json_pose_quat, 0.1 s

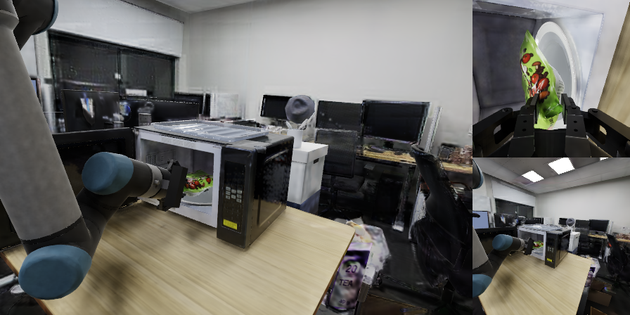R 609 -52 106, 86 29 -41, -39 -13 -91, 27. Camera 154 -580 375, 78 58 -24, 61 -79 6
{"arm": {"position": [0.609, -0.052, 0.106], "rotation": [0.439, -0.682, 0.491, -0.318], "gripper": 0.027}}

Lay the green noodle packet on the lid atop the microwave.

{"arm": {"position": [0.607, -0.052, 0.109], "rotation": [0.439, -0.682, 0.490, -0.320], "gripper": 0.000}}
